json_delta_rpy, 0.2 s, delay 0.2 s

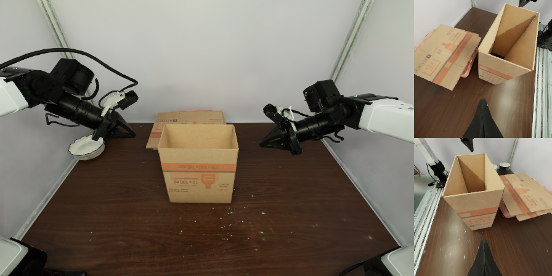R 299 -169 224, 11 83 -54, 99 -14 -1, 0. L 300 212 252, 25 -67 -70, -91 -40 6, 0. Camera -113 -14 582, 77 2 -64, 2 -100 0

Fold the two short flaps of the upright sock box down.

{"left": {"position": {"x": 0.2, "y": 0.1, "z": -6.0}, "rotation": {"roll": -1.7, "pitch": -0.7, "yaw": -4.6}, "grip": 0.01}}
